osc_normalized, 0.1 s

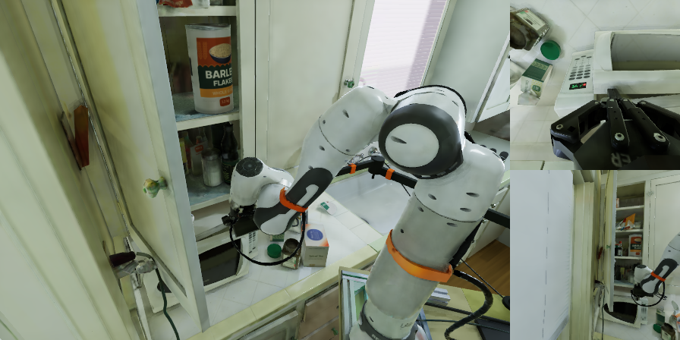R 465 -213 277, 21 -31 -93, 79 61 -2, 0. Camera 234 466 940, 21 -83 -51, -97 -24 0

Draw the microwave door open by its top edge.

[-0.035, 0.056, 0.000, 0.011, 0.011, 0.018, 1.00]
